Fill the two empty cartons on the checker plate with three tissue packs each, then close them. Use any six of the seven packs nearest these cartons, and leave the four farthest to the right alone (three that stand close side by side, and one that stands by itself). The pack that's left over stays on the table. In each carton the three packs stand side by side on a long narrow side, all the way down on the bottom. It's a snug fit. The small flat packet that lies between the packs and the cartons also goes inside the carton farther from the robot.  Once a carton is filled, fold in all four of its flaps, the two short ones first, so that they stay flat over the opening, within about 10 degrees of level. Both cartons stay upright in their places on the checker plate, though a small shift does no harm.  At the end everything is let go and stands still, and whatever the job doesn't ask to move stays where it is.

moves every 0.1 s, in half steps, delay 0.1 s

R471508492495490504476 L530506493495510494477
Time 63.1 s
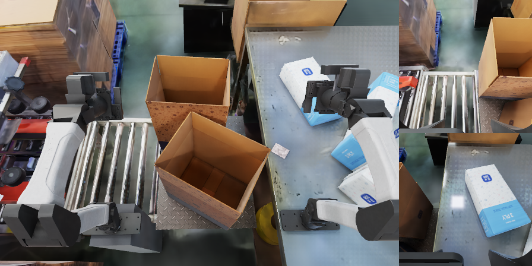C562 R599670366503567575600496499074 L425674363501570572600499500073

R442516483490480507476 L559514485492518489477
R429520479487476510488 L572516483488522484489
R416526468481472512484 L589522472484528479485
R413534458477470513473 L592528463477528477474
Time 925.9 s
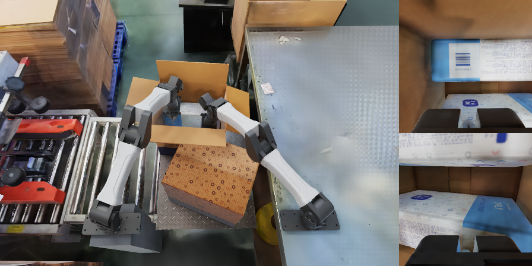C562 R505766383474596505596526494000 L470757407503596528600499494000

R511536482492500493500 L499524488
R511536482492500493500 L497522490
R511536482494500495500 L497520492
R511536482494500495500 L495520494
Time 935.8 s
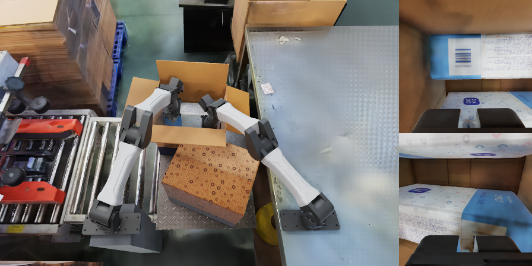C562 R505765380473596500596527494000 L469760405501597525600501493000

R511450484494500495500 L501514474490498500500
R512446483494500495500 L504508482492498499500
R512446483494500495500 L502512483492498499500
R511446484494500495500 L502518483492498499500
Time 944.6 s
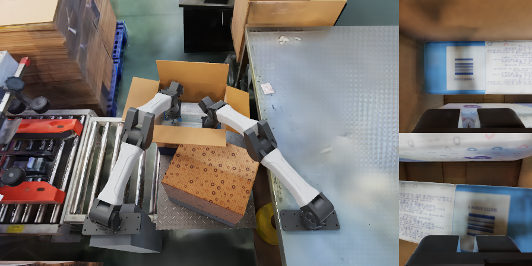C562 R506770381476597503597524493000 L470767410502595532600500494000

R506508495 L491514469488500504500
R505506494 L493514468487500502500
R505506494 L493514468487500502500
R505506494 L493514468488500504500
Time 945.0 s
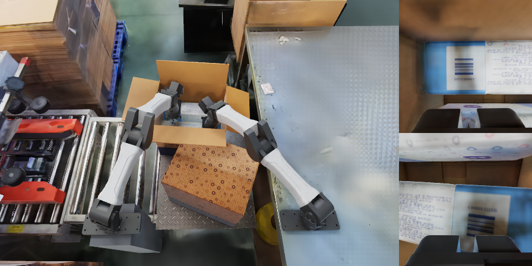C562 R506770381476597503597524493000 L470767410502595532600500494000

R504506495 L493514468488500504500
R504504495 L491514469487500502500
R504504495 L491514469487500502500
R505504496 L493514468488500504500
R505504496 L493514468488500504500
R504504495 L491514469488500504500
R502502496 L491514469488500504500
R503502498 L492514466485500504500
R503502498 L493514468487500502500
R504502499 L493514468486500505500
L493514468486500505500
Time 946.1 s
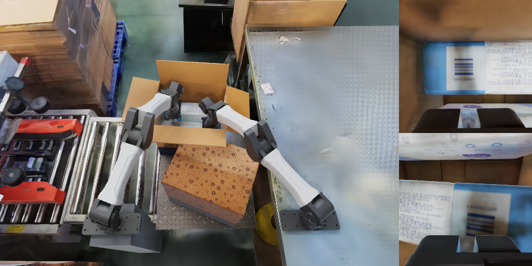C562 R506770380476597502597524493000 L470767410502595532600500494000

L491514469488500504500
R502500496497498500500 L493504475490500503500
R501500492 L497494482492500503500
R501498492497498502500 L497480490496500501500
R501498494 L499468496498500501500
R502496499 L500456510506500501500
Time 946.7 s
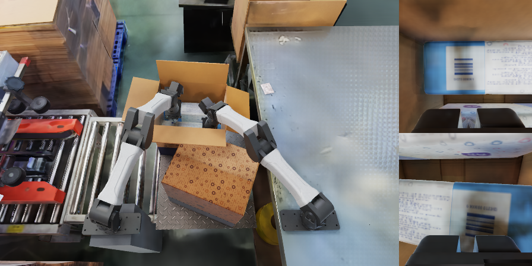C562 R506771380476597501597524493000 L470767410502595532600500494000

R501496504501498502500 L502444526513500500500
R501496504 L502448549524500499500
R501494504 L503452573539500498500
R500494503 L505476569533500497500
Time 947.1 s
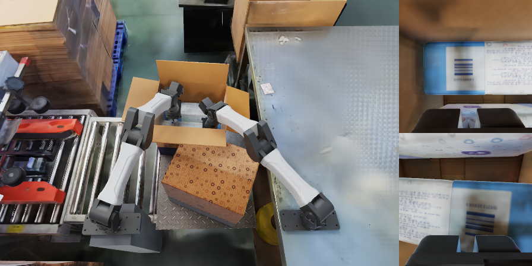C562 R506771380476597501597524493000 L470767411502594535600500493000

R500496503 L506498561526500498500
R494484509 L506508541516498498500
R486466521508498507500 L506518528510498500500
R482462519506498508500 L505510516509498498500
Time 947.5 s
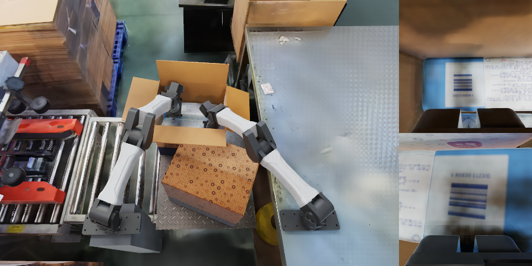C562 R509775378480598498598520492000 L471769417503590543600500493000

R480464517506498508500 L504500502
R479466536513500510500 L497508460488502501500
R487478545517502510500 L492520430476502505500
R490484543516502508500 L492522423472504506500
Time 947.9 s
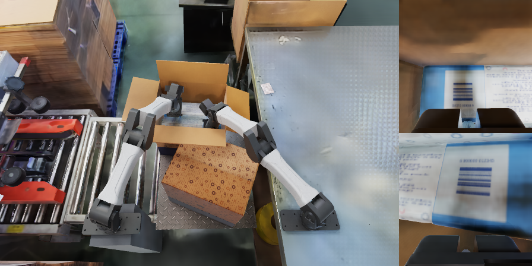C562 R508773379479598500597521492000 L471771420503588548600499494000

R492484559522504509500 L487532397459504509500
R495482569526506508500 L484544369446504511500
R494480572528506507500 L481550356441504512500
R496480561524504505500 L480548357441504512500
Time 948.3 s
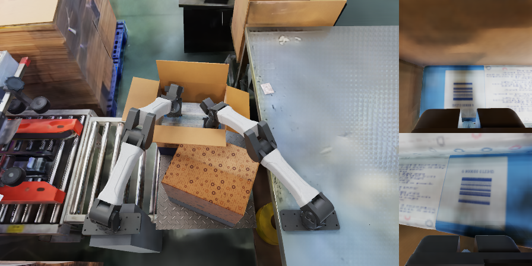C562 R508773383476597505597524492000 L471771420504587549600499494000

R495480546518502504500 L481548359441506512500
R492480539515502504500 L481548359441506512500
R491480537515502504500 L481548359441506512500
R494486532512502503500 L481548359441504512500
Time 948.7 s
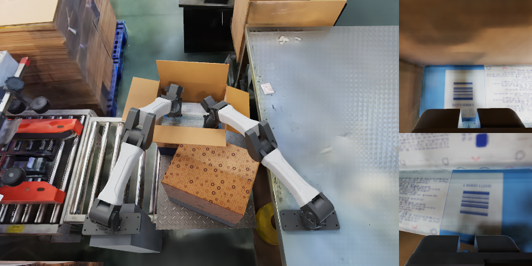C562 R508772386475597508596525492000 L471771420504587549600499494000

R501496522510502500500 L482548360441504512500
R500498517508502501500 L479548360441504512500
R501498514506500501500 L479548360441506512500
R498486514 L480548362441506512500
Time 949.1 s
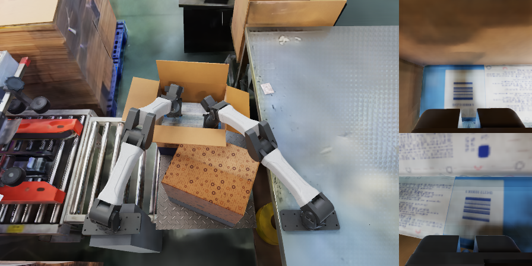C562 R508773387476596511597525492000 L471771420504587549600499494000

R492478516505500504500 L480548362441504512500
R498492504 L482548360441504512500
R508510487 L480548362443504511500
R506510485 L480548362443504511500
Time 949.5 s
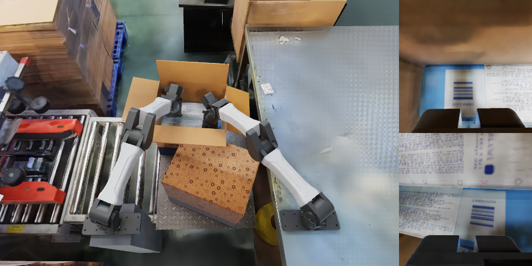C562 R506769391474595515596528493000 L471771419504587548600499494000

R500500500500500500500 L500500500500500500500
hold
L501502494
L498502491
L500502490
L500502490
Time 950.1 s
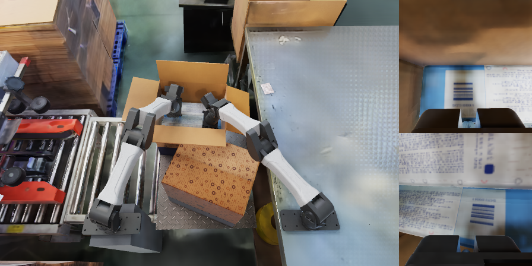C562 R506769391474595515596528493000 L471771420504587549600499494000

R505496471492498493500 L497478477484500502500
R511492439482496486500 L496452465474500505500
R508488441483496488500 L496450465474502505500
R491470452482494499500 L497462470480500503500
R472458453478492511500 L498478481488500501500
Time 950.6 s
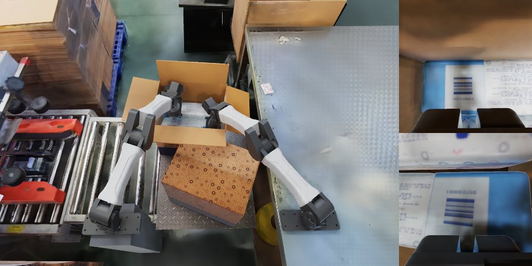C562 R512775383482598504598519491000 L471769416503592540600500493000

R467460460482492513500 L497500472487500502500
R467478460484492512500 L495518456481500504500
R476490465489494508500 L491524439476500505500
R477490480495496506500 L490528420472500506500
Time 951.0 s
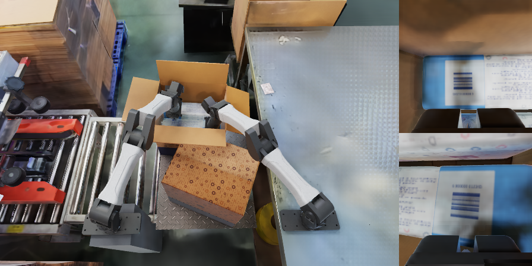C562 R510771381479598500597521491000 L470769416503592539600500493000

R478492484496496505500 L488520414466500505500
R476486488498496507500 L487510407462500506500
R474486489499496508500 L488506401458500507500
R478492487498496507500 L487502394455500507500
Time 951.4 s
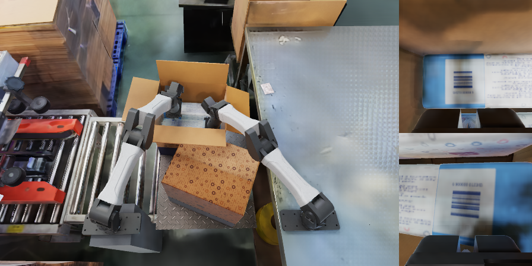C562 R510771380478598499597521491000 L470769415503592539600500493000

R478492487498496507500 L488500391453500508500
R477490490499496506500 L488500391455500507500
R480490493500496507500 L488502398458500507500
R484490499502498506500 L487504407462500506500
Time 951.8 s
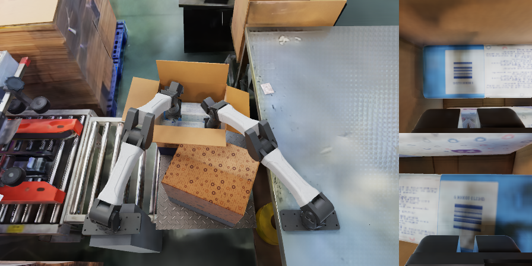C562 R509771379478597497597522492000 L470767410503595532600499493000

R488492504 L491496429471500505500
R489490508504500505500 L492488443476500505500
R488488511505500504500 L493486448479500506500
R490488513505500504500 L494476452481500504500
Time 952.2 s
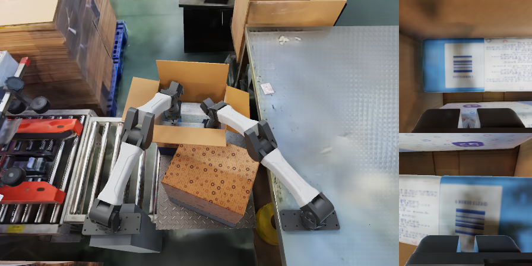C562 R509771377477597496597522492000 L470767409503595530600499493000

R488488514506500505500 L493470455481500504500
R488490514506500505500 L494464459484500505500
R491492514505500504500 L494460462485498504500
R491492514505500504500 L495460464485498504500
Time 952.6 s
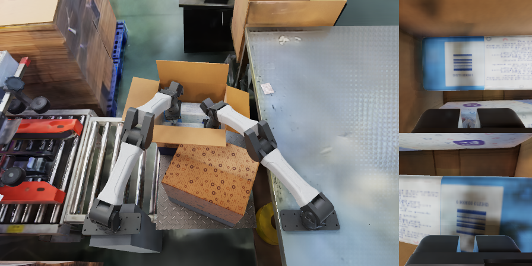C562 R508770377477597495597522492000 L470767408503596529600499493000

R491492514505500504500 L497456470488498504500
R503510500 L498452481492500503500
R508520491 L501450492497498502500
R508520491 L501448494
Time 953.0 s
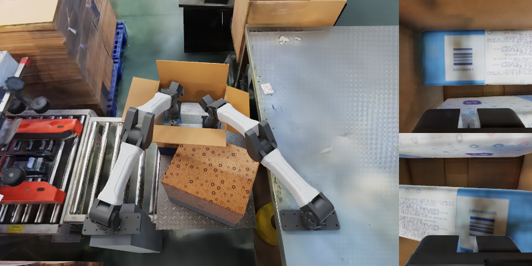C562 R506767380474597499596526493000 L470766406502597526600500493000

R510520493 L501448494
R510518493 L502448496
R508516494 L502450499
R509514496 L503448500
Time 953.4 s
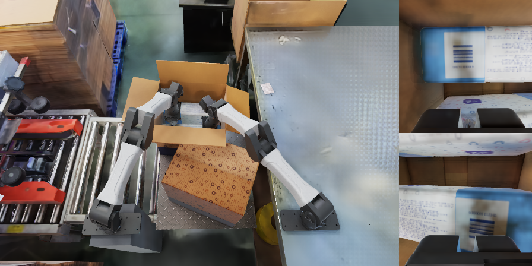C562 R506767379474596498596526493000 L469766405502597524600500493000

R508514497 L502450503
R506512498 L502450506
R506510501 L502454509
R504508505 L503458518509500498500
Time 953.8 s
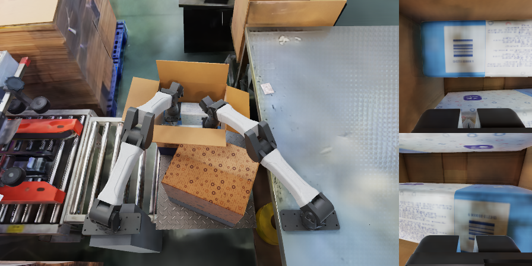C562 R506768378474597496596525493000 L469765401499598518600502493000

R504508505 L507464532515500496500
R502508503 L513466543519500496500
R502506503 L511472542518500494500
R502506503 L509486536516500495500
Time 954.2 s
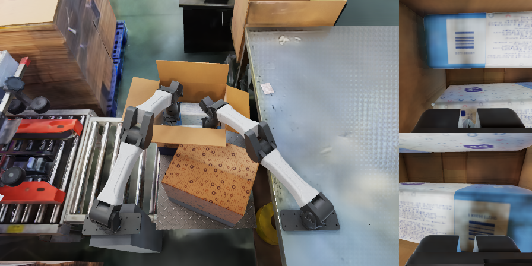C562 R506768378474597496596525493000 L469761401499598518600502493000

R502506503 L507498530512500496500
R502506503 L507504522510500497500
R502506503 L502504513
R502506503 L500506507
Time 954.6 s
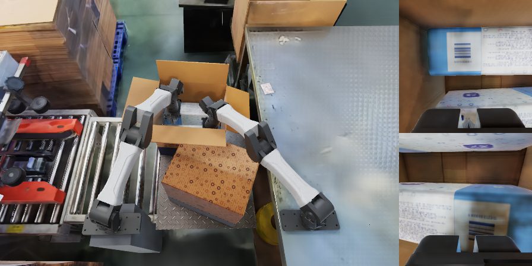C562 R506768378474597496596525493000 L470760405502597524600500493000

R501506504 L498506501
R502506503 L496506495
R501506504 L495506494
R502506503 L495506494
